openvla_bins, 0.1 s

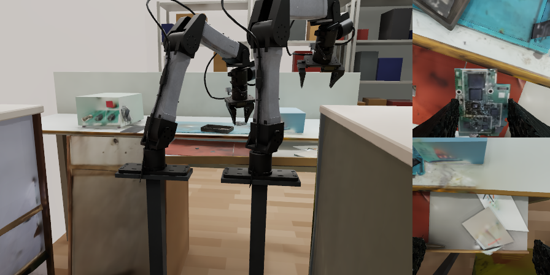R 374 -182 1047, 4 76 65, 99 4 -11, 94. L 128 -64 1169, 6 90 43, 98 -14 16, 45. Camera 300, 0 -98 -21

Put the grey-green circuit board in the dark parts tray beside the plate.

128 128 128 128 128 128 255 121 125 137 128 137 131 110
